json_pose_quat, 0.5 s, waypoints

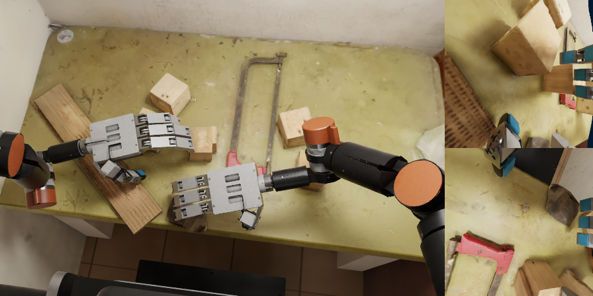R 314 -35 52, 16 -10 -98, -31 -95 5, 134, tips -101 -35 149, -160 -195 131, -130 -212 129, -100 -228 128. L 421 178 54, 13 -24 -96, 73 -63 25, 116, tips -102 47 144, -149 192 134, -118 207 134, -70 191 140. Camera 62 -55 1167, 35 4 -93, 12 -99 0
{"right": {"position": [0.314, -0.035, 0.052], "rotation": [0.038, 0.983, -0.156, 0.089], "gripper": 0.134, "thumb": [-0.101, -0.035, 0.149], "index": [-0.160, -0.195, 0.131], "middle": [-0.130, -0.212, 0.129], "ring": [-0.100, -0.228, 0.128]}, "left": {"position": [0.421, 0.178, 0.054], "rotation": [0.135, 0.904, 0.406, 0.010], "gripper": 0.116, "thumb": [-0.102, 0.047, 0.144], "index": [-0.149, 0.192, 0.134], "middle": [-0.118, 0.207, 0.134], "ring": [-0.070, 0.191, 0.140]}}

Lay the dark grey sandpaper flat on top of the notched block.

{"right": {"position": [0.320, -0.032, 0.024], "rotation": [0.038, 0.983, -0.155, 0.089], "gripper": 0.136}, "left": {"rotation": [0.135, 0.904, 0.406, 0.011], "gripper": 0.114, "thumb": [-0.102, 0.048, 0.144], "index": [-0.149, 0.193, 0.134], "middle": [-0.118, 0.208, 0.134]}}
